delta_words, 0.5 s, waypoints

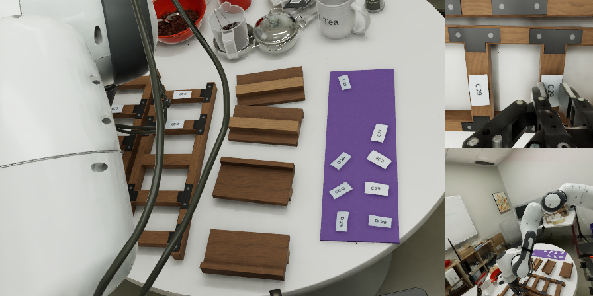R -449 808 679, 0 100 0, -16 0 -99, 20. Camera 853, -19 79 59, 97 23 0

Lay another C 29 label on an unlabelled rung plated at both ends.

R down 2 near 2 tipaway 0 open 13
